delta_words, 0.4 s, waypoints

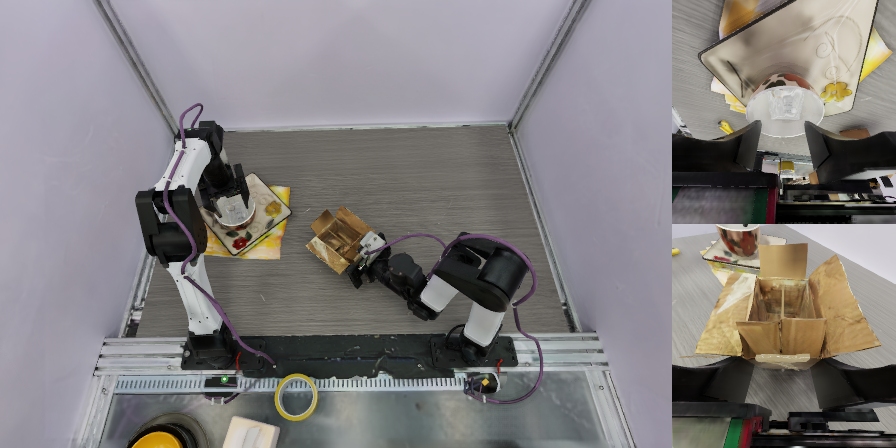R 23 899 424, -70 22 67, 67 -11 73, 81. L -317 849 555, 0 100 7, 93 -2 36, 70. Camera 944, -3 86 50, 100 3 0

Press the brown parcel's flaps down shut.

R right 0 close 40 L right 42 up 52 away 8 tipaway 6 cw 16 tipright 7 open 1
